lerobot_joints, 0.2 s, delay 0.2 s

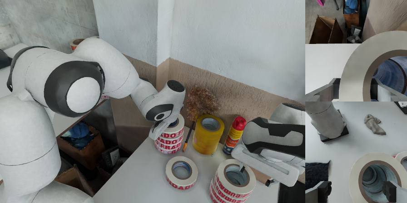R joints 10 -21 -6 -160 6 123 -113, 306 -266 219, -27 10 -96, 37 93 0, 77. L joints -2 13 -22 -134 24 143 -68, 473 103 167, 7 15 -99, 93 -36 1, 36. Camera -126 -6 873, 73 19 -66, 26 -97 0
{"right_j1.pos": 9.8, "right_j2.pos": -21.4, "right_j3.pos": -6.2, "right_j4.pos": -159.9, "right_j5.pos": 5.9, "right_j6.pos": 123.2, "right_j7.pos": -112.7, "right_grip.pos": 98, "left_j1.pos": -2.2, "left_j2.pos": 12.5, "left_j3.pos": -22.3, "left_j4.pos": -133.6, "left_j5.pos": 24.5, "left_j6.pos": 142.7, "left_j7.pos": -67.7, "left_grip.pos": 46}

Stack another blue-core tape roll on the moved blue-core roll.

{"right_j1.pos": 9.8, "right_j2.pos": -21.4, "right_j3.pos": -6.2, "right_j4.pos": -159.9, "right_j5.pos": 5.9, "right_j6.pos": 123.2, "right_j7.pos": -112.7, "right_grip.pos": 100, "left_j1.pos": -5.7, "left_j2.pos": -0.3, "left_j3.pos": -27.1, "left_j4.pos": -145.1, "left_j5.pos": 14.9, "left_j6.pos": 141.1, "left_j7.pos": -72.2, "left_grip.pos": 0}
